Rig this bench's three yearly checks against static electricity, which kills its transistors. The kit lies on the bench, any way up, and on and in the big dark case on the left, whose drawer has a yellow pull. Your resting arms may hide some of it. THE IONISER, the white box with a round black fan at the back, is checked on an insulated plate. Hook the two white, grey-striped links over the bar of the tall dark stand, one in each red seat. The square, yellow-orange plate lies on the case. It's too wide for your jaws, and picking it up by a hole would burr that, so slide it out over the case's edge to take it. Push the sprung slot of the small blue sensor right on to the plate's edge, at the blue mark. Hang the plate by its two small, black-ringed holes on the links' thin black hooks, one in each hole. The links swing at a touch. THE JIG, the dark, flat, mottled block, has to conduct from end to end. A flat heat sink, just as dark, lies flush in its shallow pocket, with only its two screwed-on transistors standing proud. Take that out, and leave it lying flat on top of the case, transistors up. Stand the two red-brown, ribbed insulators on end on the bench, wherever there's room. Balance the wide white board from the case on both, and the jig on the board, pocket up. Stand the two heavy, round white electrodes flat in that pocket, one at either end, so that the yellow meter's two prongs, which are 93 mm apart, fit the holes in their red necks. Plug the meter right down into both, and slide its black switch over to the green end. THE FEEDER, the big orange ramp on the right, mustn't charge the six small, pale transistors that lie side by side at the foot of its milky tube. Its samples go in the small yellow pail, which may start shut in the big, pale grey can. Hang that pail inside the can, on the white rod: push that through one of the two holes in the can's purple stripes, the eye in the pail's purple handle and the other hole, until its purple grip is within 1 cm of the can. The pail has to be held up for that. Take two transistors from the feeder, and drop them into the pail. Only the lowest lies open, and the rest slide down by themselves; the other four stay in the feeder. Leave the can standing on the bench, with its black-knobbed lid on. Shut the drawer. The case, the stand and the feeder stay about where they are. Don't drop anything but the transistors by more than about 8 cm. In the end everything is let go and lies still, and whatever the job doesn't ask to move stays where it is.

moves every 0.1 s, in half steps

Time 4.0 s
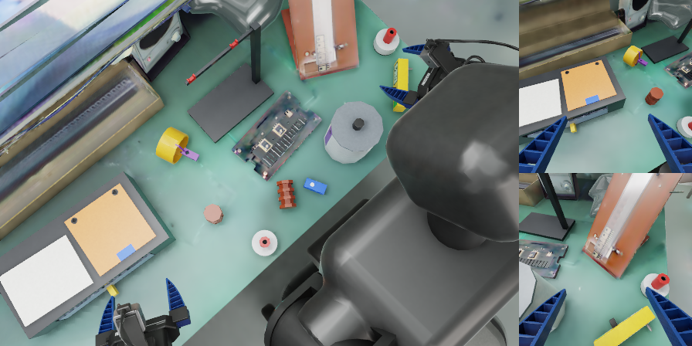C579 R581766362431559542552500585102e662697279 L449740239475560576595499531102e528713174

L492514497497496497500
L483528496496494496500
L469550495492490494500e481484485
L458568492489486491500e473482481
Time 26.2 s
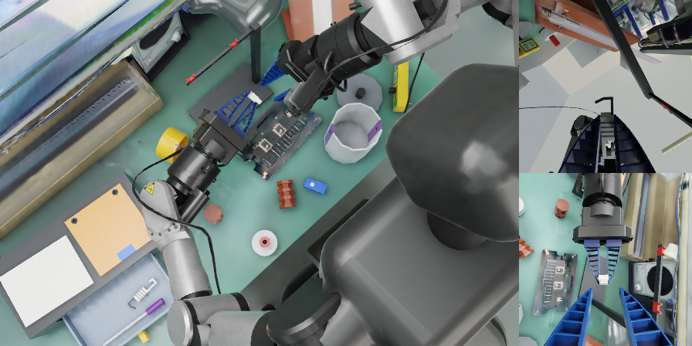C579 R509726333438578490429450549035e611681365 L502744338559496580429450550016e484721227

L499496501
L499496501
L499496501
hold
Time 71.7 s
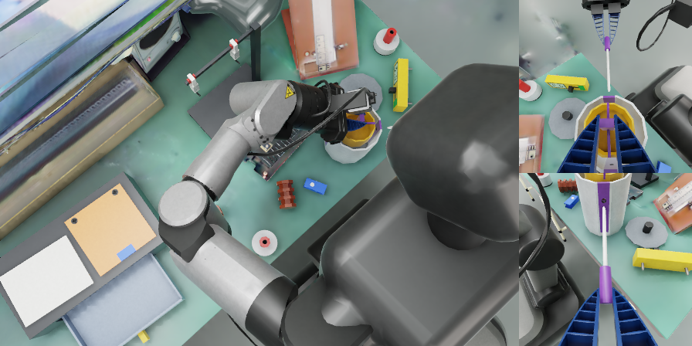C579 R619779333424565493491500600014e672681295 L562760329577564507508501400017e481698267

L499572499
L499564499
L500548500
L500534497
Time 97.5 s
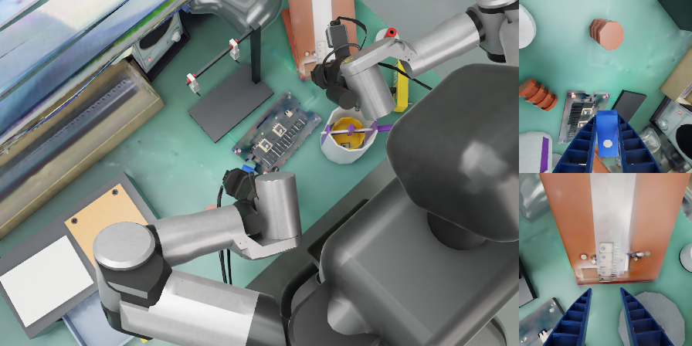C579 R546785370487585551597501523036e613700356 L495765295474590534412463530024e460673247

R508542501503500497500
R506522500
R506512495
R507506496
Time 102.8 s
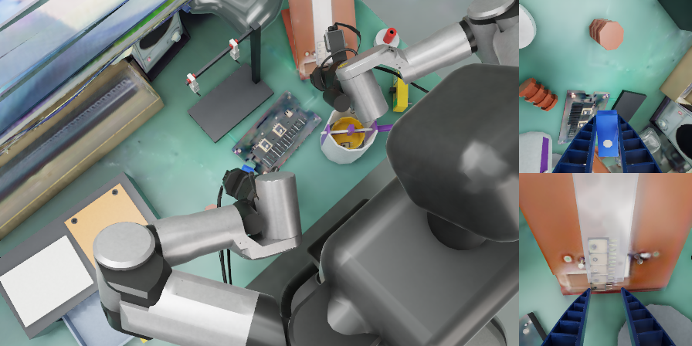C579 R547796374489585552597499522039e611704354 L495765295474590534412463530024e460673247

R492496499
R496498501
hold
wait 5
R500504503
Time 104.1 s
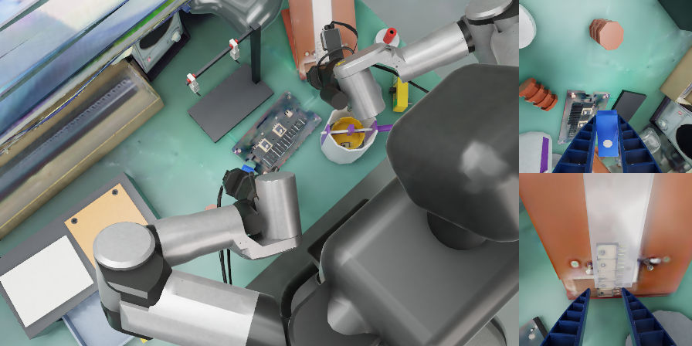C579 R545797376487584552597501523040e610704354 L495765295474590534412463530024e460673247

R505514506
R503510500
R503506497
R504504496500500500494
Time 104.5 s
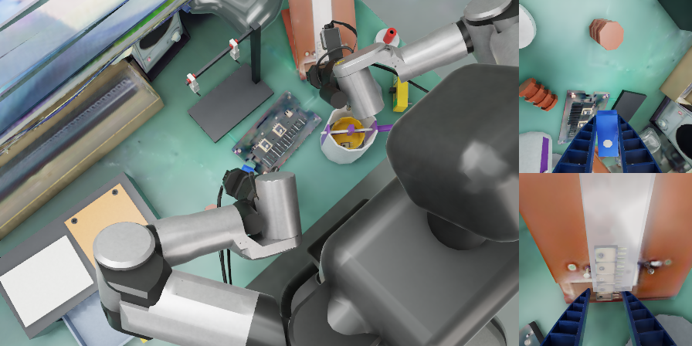C579 R545798376487584552597501523039e610705353 L495765295474590534412463530024e460673247

R504504496500500500494
R503504497500498500488
R504504496499498499488
R504504496499500499488
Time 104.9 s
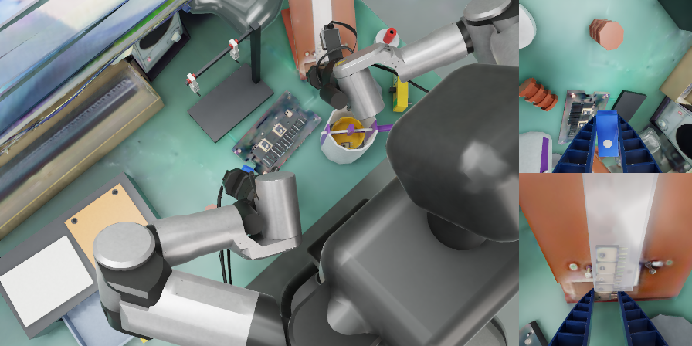C579 R545798376487584552597501523028e610705353 L495765295474590534412463530024e460673247

R506504498499500499488
R504504499499500499494
R504504499500500500494
R504504499500500500494
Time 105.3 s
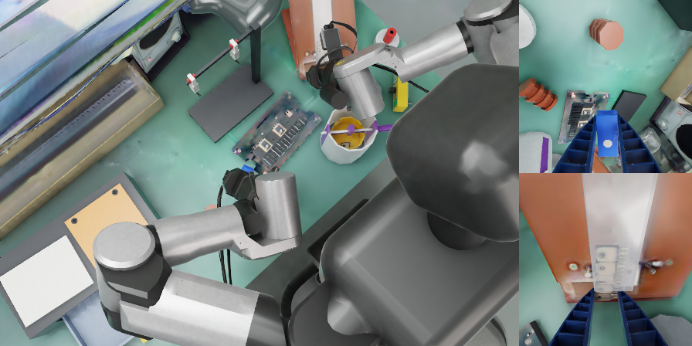C579 R545798376487584552597501523028e610705353 L495765295474590534412463530024e460673247

R504504499499500499504
R504502499
R504502499
R504504499
R504504499
R504502499
R504502499
R504504499
R504504499
R504502499
R504502499
R504504499
R508496491
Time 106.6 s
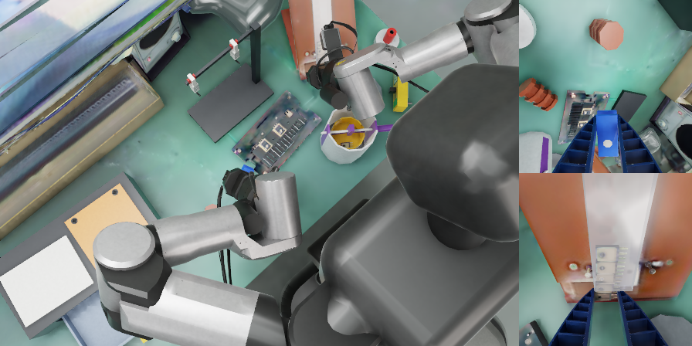C579 R545797376487584552597501523028e610705353 L495765295474590534412463530024e460673247

R508488482
R507470478
R504458478
R504430475492500499500
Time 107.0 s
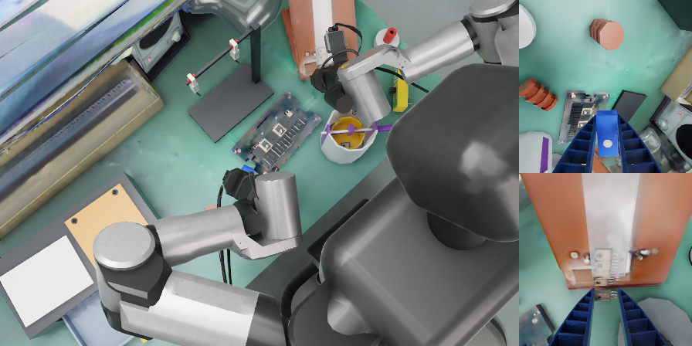C579 R548791370489586550597499523028e612702355 L495765295474590534412463530024e460673247

R501406467482498500500
R492388467473496503500
R494384463466496501500
R492394448467498499500e509454522
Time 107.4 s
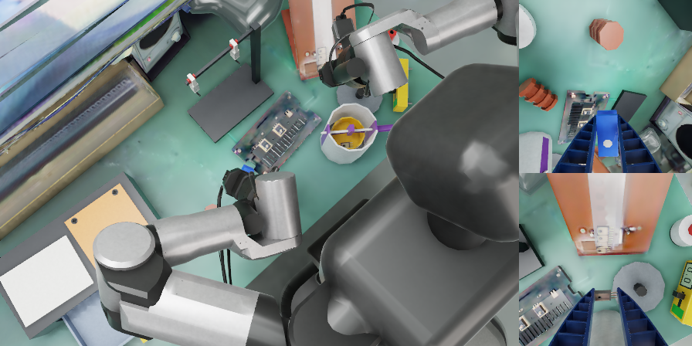C579 R550772360491596528597502524028e616691361 L495765295474590534412463530024e460673247

R491408436473502497500e491472514
R501430414469510490500
R506440407466516482500
R507466408467514487500
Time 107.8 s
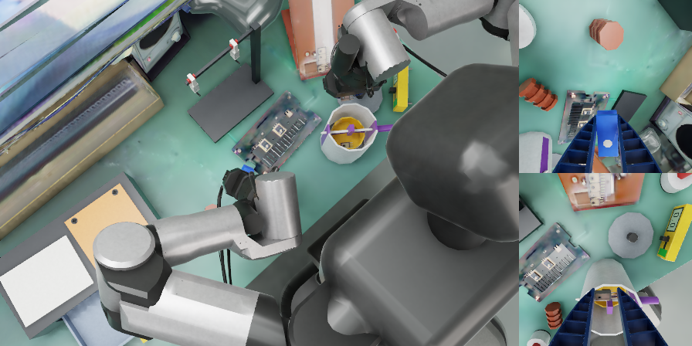C579 R553760341503600503599497514028e612688363 L495765295474590534412463530024e460673247

R511486416471512494500e493490504
R520504423473508500500e520488504
R522512440481502506500
R521514455486502505500
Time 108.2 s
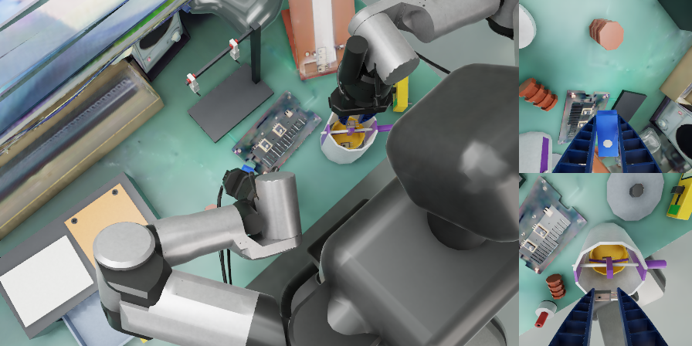C579 R557760326502599486600500510028e615688363 L495765295474590534412463530024e460673247

R518512466489502502500
R508504485
R503500495
hold
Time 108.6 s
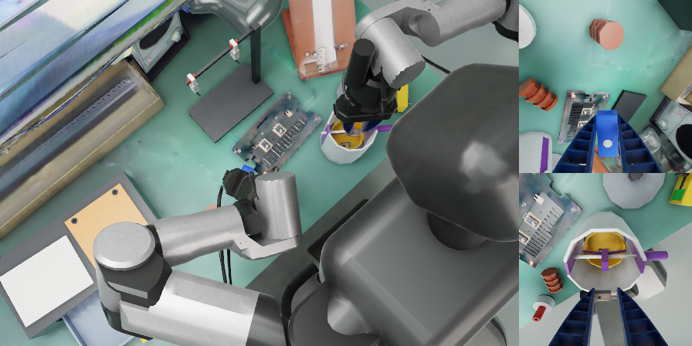C579 R558762323501598482600500509028e617689362 L495765295474590534412463530024e460673247

hold
R500512500
R499526499
R503542497
R502552496
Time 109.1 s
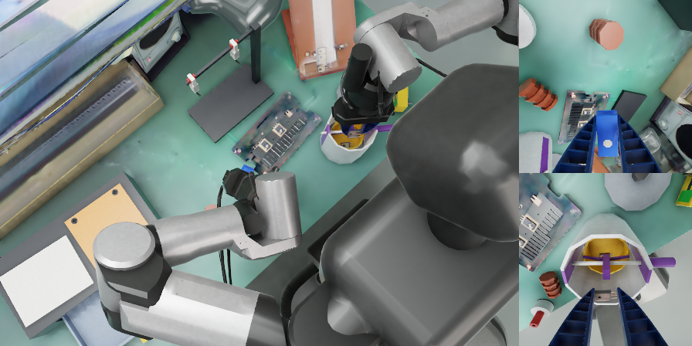C579 R558768323500598482600501509028e618691361 L495765295474590534412463530024e460673247

R503554497
R502550496
R503538497
R503526497
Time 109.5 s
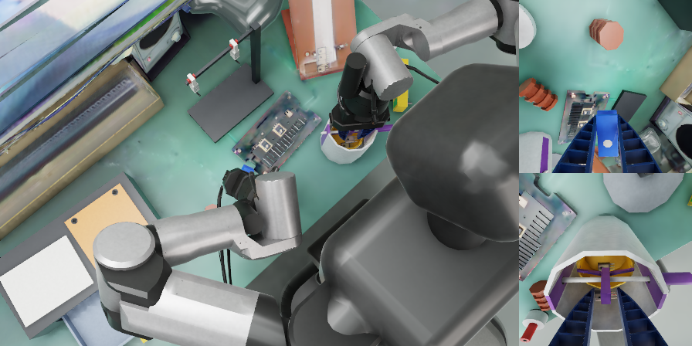C579 R558776323501598482600501509028e618695359 L495765295474590534412463530024e460673247

R501514499
R500506497
hold
hold
hold
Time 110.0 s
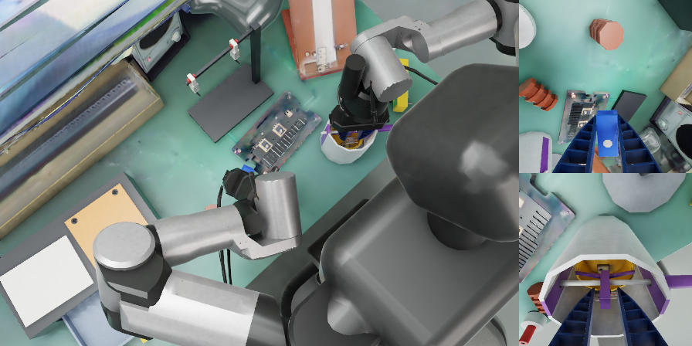C579 R558777322501598482600501509028e618696358 L495765295474590534412463530024e460673247

R500500500500498500514
R500500500500498500508
hold
hold
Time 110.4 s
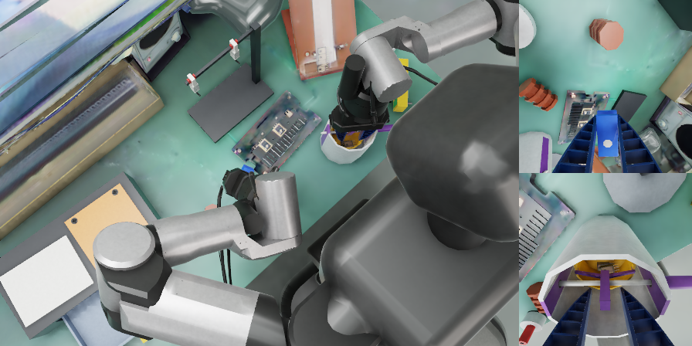C579 R558777322501598482600501509036e618696358 L495765295474590534412463530024e460673247

hold
hold
hold
R499480501
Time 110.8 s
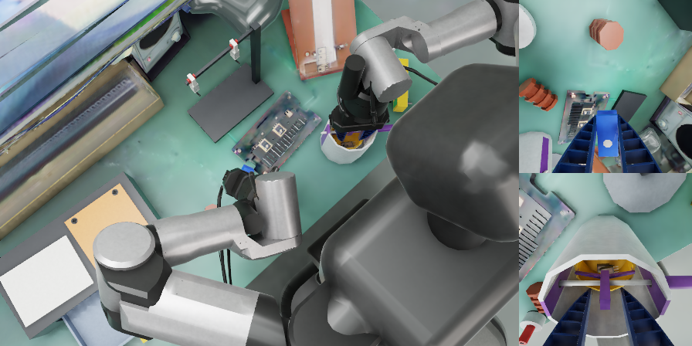C579 R559777322502598482600500510036e618695358 L495765295474590534412463530024e460673247

R499462501
R493436507
R492422509
R486430526502498506500
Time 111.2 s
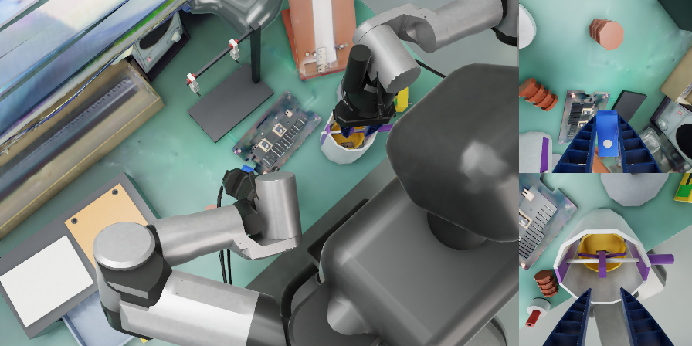C579 R559765322502598481600500510036e618690361 L495765295474590534412463530024e460673247

R479442540504496510500
R476456561502494511508
R472464578501492513508
R479486591501496507505
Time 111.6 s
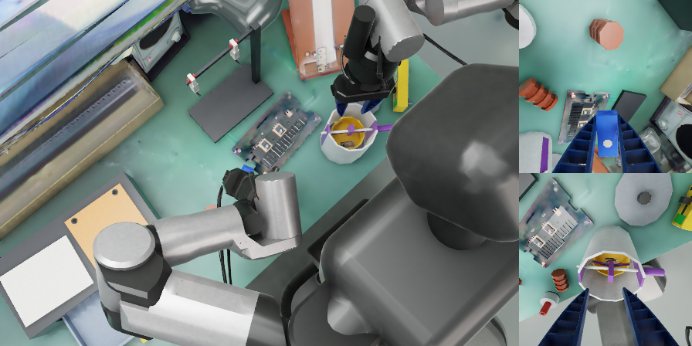C579 R555758334497598480598507516043e620684363 L495765295474590534412463530024e460673247

R486502593500496500500
R495522582495500497500
R500532572492502497500
R513554558485506498500
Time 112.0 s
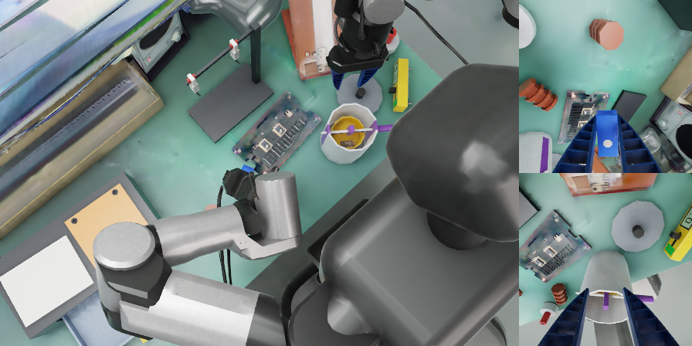C579 R555763350498597475598507518043e620684363 L495765295474590534412463530024e460673247

R528572547479510500500e507540483
R547588538488512495500e510546481
R553592533496512490500
R544578525499508490500
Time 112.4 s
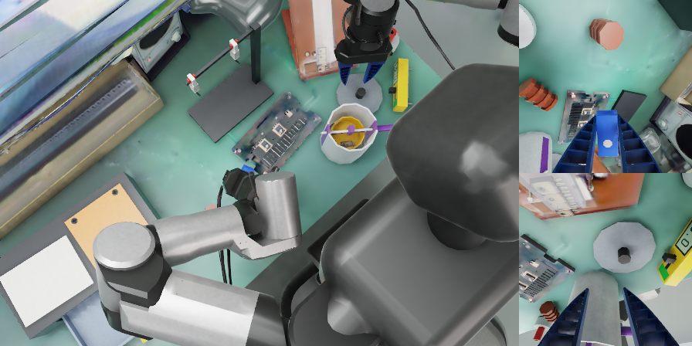C579 R563780358500595469599504512043e620691360 L495765295474590534412463530024e460673247

R541566520498506491500
R529546515499504496500
R522532510
R510516505
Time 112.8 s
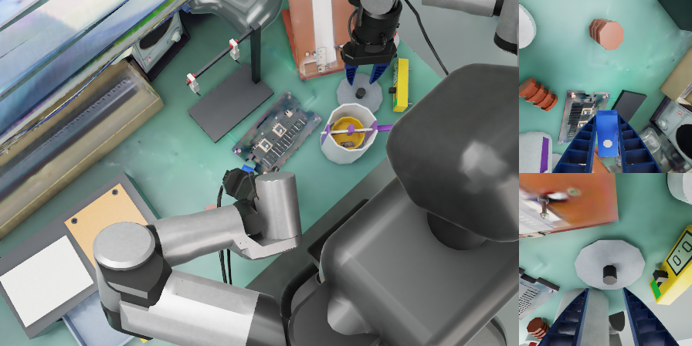C579 R568788361502595468600502510043e619694359 L495765295474590534412463530024e460673247

R506508500
R503504500
R503502500
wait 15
R502516493500500497500
R505532488
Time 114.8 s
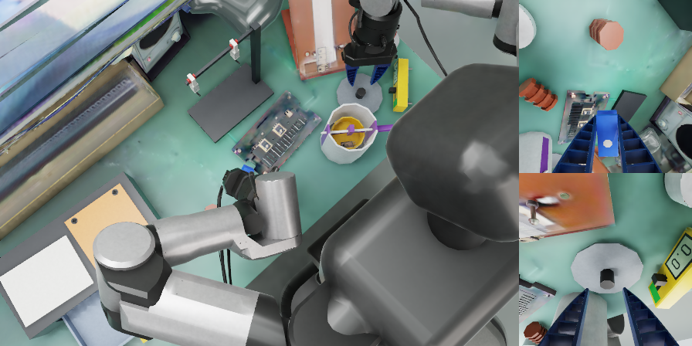C579 R568790361502595469600501510043e619695358 L495765295474590534412463530024e460673247

R506542479
R507546478
R505538482
R504526486
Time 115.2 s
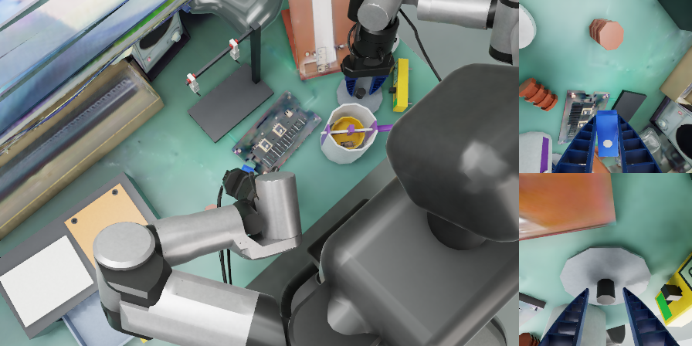C579 R570798358503595469600500509043e618699356 L495765295474590534412463530024e460673247

R500514494
R500506494
R500502497500502500460
R500500497500500500460
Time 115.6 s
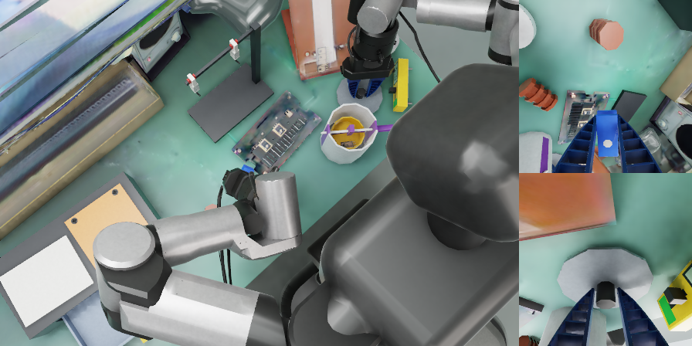C579 R570799357503595468600500509025e618700356 L495765295474590534412463530024e460673247

R500500500500500500471
R500500500500500500480
R500500500500500500480
R500500500500500500480
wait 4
R500482500
R500462500
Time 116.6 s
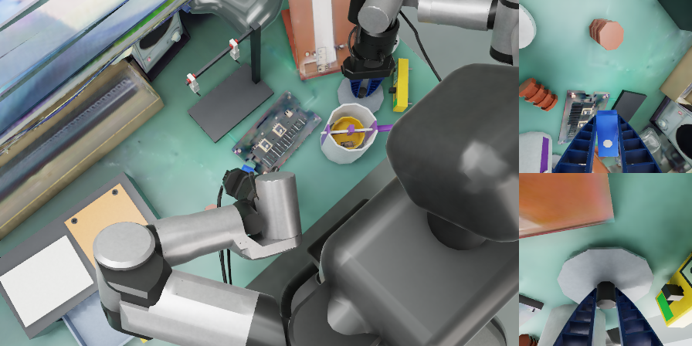C579 R570797357503595468600500509022e619698356 L495765295474590534412463530024e460673247

R497432503
R498412504
R499390514
R499376523
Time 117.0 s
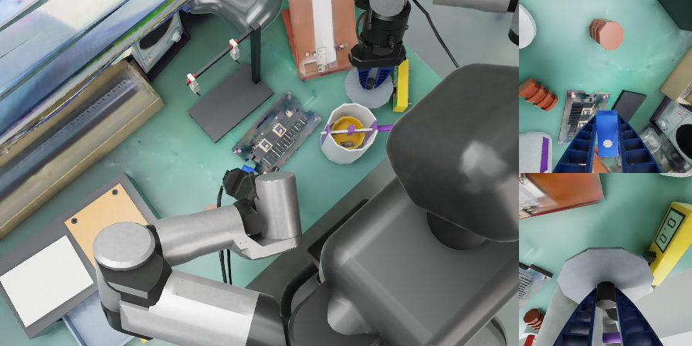C579 R572779357504594467600499508022e625690359 L495765295474590534412463530024e460673247

R495382528503500503490
R497394524e518456511
R496416517e514466507
R494432511503502503490
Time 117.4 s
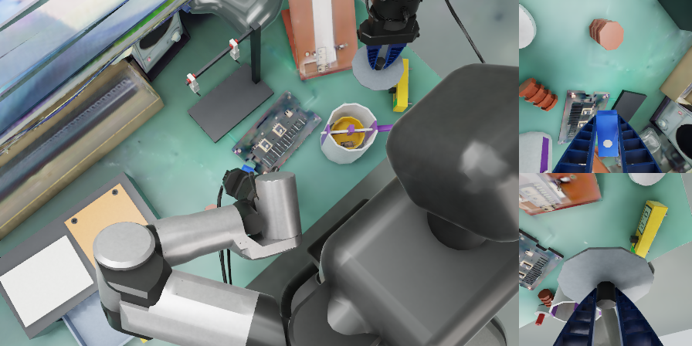C579 R572760360503594467600499508022e628681362 L495765295474590534412463530024e460673247

R495456494
R493472480
R491490447
R492500422
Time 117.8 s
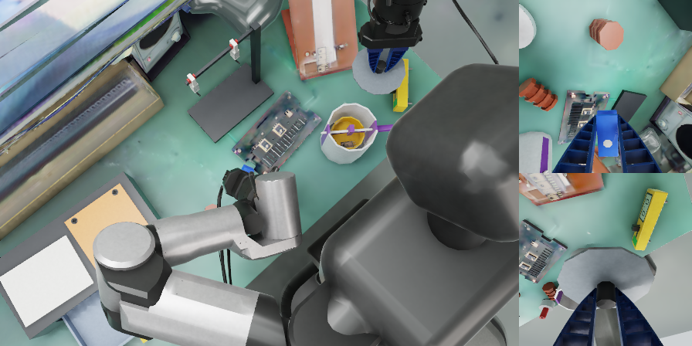C579 R571755353502595469600500506022e630678362 L495765295474590534412463530024e460673247

R490500394
R488496380
R475502384
R461510393499494501490
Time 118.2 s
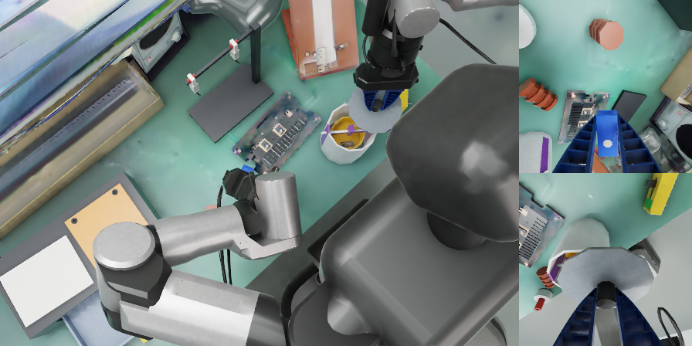C579 R567756331503595469600499505022e629682361 L495765295474590534412463530024e460673247

R453512416500492503490
R453510435500492503490
R466508455
R475504469
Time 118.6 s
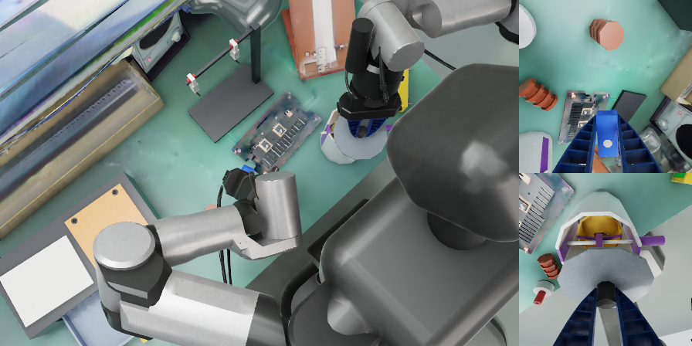C579 R560759319503595468600499508022e620690361 L495765295474590534412463530024e460673247

R485502486
R492498497
R496498501
R496496501
R496496501
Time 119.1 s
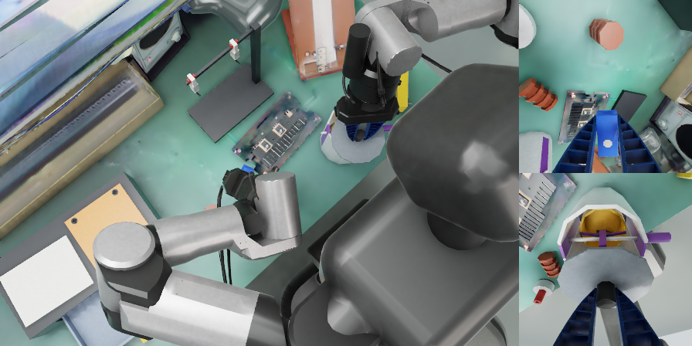C579 R559759318503595468600500509022e619691360 L495765295474590534412463530024e460673247

R496496501
R496498501
hold
hold
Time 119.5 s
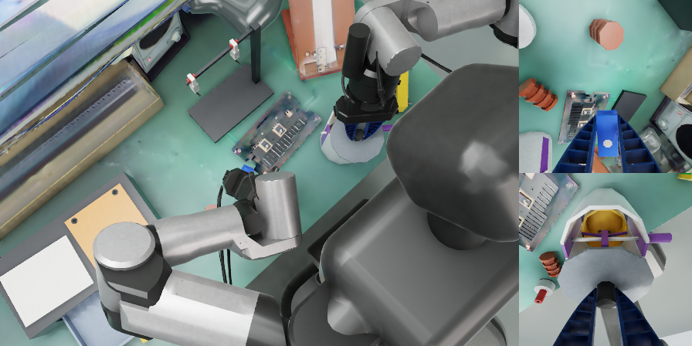C579 R559759318503595469600500509022e618691360 L495765295474590534412463530024e460673247

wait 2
R499508514
R498516528
R498522537
R501524537
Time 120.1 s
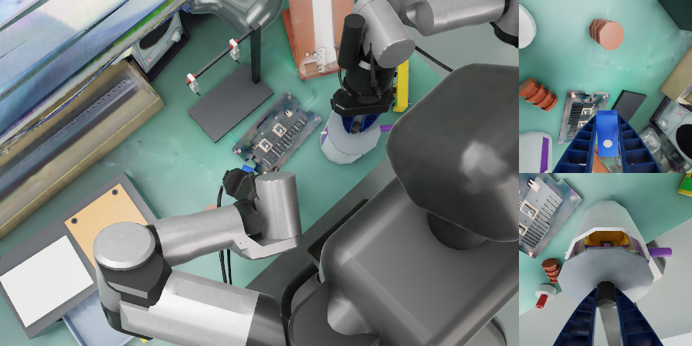C579 R557762324503595469599501510022e619691360 L495765295474590534412463530024e460673247

R504526523
R505528509
R507524499
R506520495
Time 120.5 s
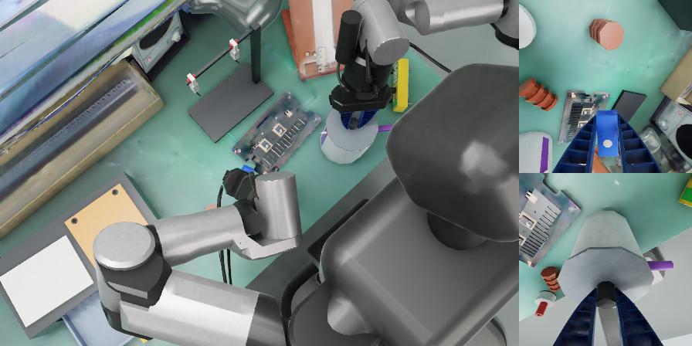C579 R557766326503595469600500510022e619692360 L495765295474590534412463530024e460673247

R504512496
R504506496
R503506497
R503506497
R503506497
R503506497
R503506497
R503506497
R503506497
R503506497
R503506497
R503506497
R503506497
R503506497499500499522
R503506497500500500522
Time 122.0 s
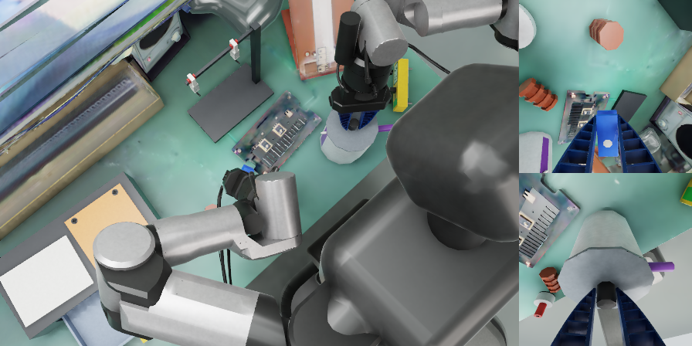C579 R558767326503595469600500510032e619692360 L495765295474590534412463530024e460673247

R503504497500500500517
R504502496
R506502498
R504502499
